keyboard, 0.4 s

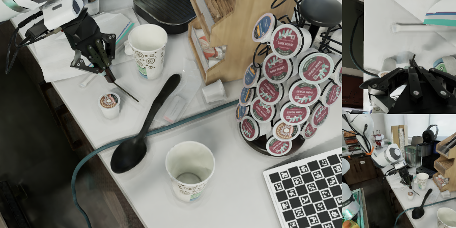R -146 677 563, 40 85 -34, 60 3 80, 2. Camera 719, 0 83 56, 100 1 0

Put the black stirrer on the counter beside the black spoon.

> f6 z16
